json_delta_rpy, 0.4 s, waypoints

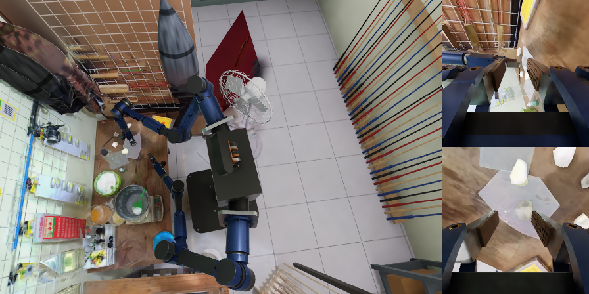R 521 -412 75, 10 10 -99, 44 -90 -5, 52. L 393 -263 126, 44 -86 -26, -12 23 -97, 34. Camera 47 254 1516, -7 -34 -94, -98 19 0

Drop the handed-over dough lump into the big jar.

{"right": {"position": {"x": 14.2, "y": -11.2, "z": -4.4}, "rotation": {"roll": -4.1, "pitch": 2.7, "yaw": -11.4}, "grip": 0.70}, "left": {"position": {"x": 0.9, "y": 0.8, "z": 0.1}, "rotation": {"roll": -0.1, "pitch": -0.1, "yaw": 0.1}, "grip": 0.44}}
